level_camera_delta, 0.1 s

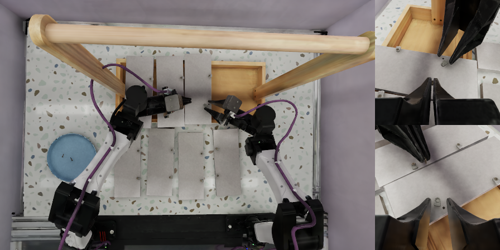R 120 805 73, -85 24 46, 48 2 88, 22. L 44 780 86, 96 20 19, 20 -2 -98, 5. Camera 900, 5 100 1, 100 -5 0

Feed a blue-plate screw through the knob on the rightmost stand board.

R500502498500500499500 L500500500500500500495
